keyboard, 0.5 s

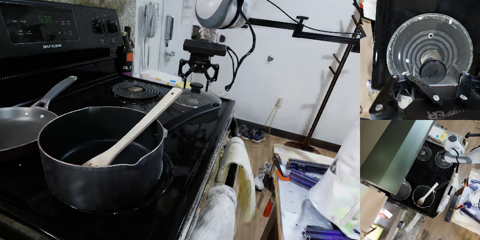R 87 239 767, 0 100 0, -100 0 10, 78. Camera 300, 5 44 90, 99 -12 0

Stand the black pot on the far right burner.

> a6 r44 s30 q1 x6
